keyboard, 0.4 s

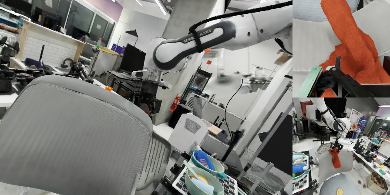R 87 236 614, 20 98 -9, 76 -21 -61, 73. Camera 507, 10 23 97, 92 -40 0

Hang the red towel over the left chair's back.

-
